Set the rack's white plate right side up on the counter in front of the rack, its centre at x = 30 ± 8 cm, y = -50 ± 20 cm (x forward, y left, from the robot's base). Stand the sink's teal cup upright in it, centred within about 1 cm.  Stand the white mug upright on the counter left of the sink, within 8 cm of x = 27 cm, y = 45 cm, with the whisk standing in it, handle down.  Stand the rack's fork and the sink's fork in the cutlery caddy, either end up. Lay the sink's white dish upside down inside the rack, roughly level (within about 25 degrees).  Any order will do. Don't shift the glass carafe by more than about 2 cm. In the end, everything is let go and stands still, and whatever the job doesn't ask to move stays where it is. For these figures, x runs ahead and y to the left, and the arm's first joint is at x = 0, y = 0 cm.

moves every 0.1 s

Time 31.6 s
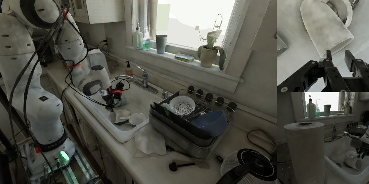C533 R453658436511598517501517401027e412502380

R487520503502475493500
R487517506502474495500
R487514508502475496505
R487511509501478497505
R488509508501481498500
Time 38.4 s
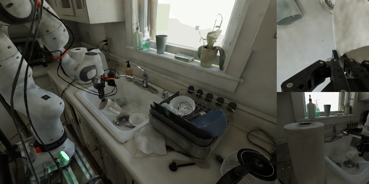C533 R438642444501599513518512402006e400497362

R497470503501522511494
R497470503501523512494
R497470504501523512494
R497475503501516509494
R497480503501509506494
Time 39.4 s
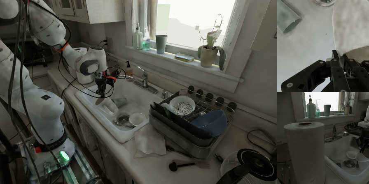C533 R437633444491599514485512402006e398497355

R499493502
R499496501
hold
hold
R500502499
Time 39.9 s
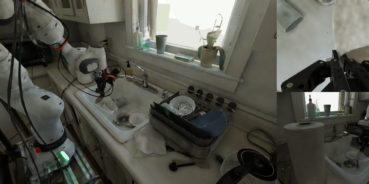C533 R437631445491598515484513402006e396497353

R501502499
R501502499
R500502499
R500502500
R500502500
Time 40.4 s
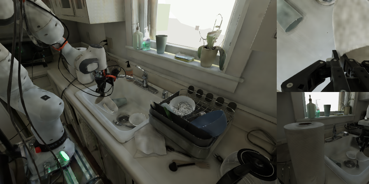C533 R437631444491598515485513402006e397497353

R500502500
R500502500
R498499505499500505494
R497496509498501510494
R497489516499502515494
R499483522500502518494
R498475528502504520494
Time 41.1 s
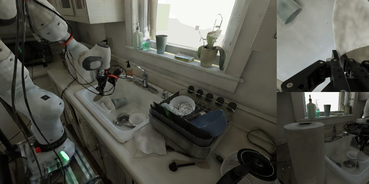C533 R435629446479597514482510402006e398497355

R497470530503505522494
R493466532503507522494
R491463532503509521494
R484459534503512519494
R478455535503516517494
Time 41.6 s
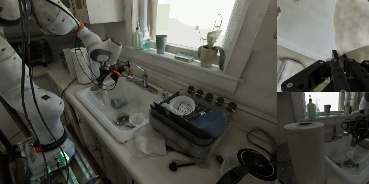C533 R432616456456587523470510405006e401497358

R469453536501520514494
R461451536500524512494
R457457532499523509494
R457465529498522507494
R462475525498520505494
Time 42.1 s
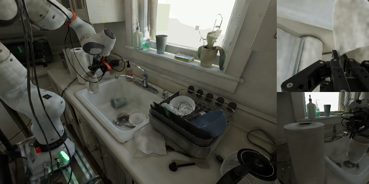C533 R417599471450578537447506416006e398497353

R463486522497520503494
R463493521497520503494
R462496522496519502494
R473498515497515502494
R473499515497514502494
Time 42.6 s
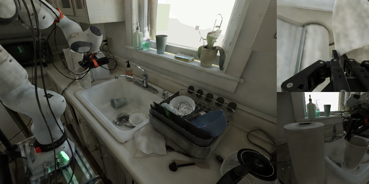C533 R402596480454578543433502426006e395497351

R472500518497515502494
R470501520497515502494
R466506523497514502494
R467510524496513503494
R471512524496511503494
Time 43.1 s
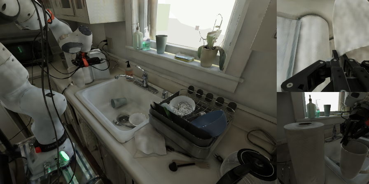C533 R390596486458578546425498434006e393497353

R480510521497509503494
R485509521498508503494
R488507521498507502494
R489507520498506502494
R490506518498505502494
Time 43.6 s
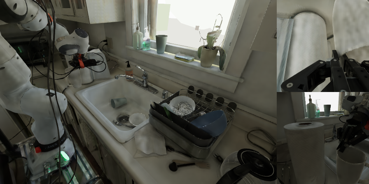C533 R383600490458578546422495437006e394497358

R491505517499505502494
R493504516499505502494
R493504515499505501494
R493504515499505501494
R493504514499505501494
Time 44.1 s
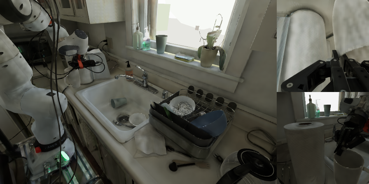C533 R380601493457578545422493438006e394497362

R495502513499505501494
R497501511499505501494
R499500510499505501494
R500500509499505500494
R500499508500504500494
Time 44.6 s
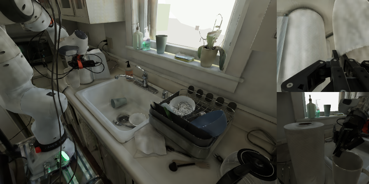C533 R379602494456578545422492439006e394497363

R500500508500504500494
R500500507500503500494
R500500505
R501500503
hold
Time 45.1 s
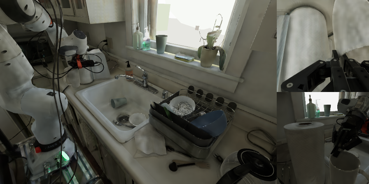C533 R379602496458578547420492441006e394497365

hold
hold
hold
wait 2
R499505499
R500509498
